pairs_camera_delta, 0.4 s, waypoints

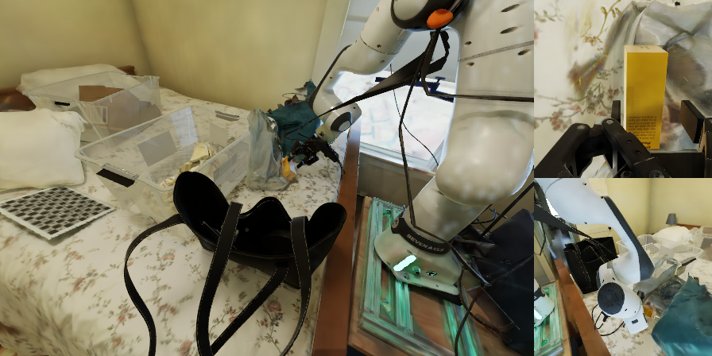R 128 -71 926, -65 61 45, -76 -49 -43, 58. Camera 603, 6 -78 -62

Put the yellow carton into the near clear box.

position x=-13 y=+12 z=+12 rotation rx=+0.9 ry=+0.6 rz=-0.8 grip=-1
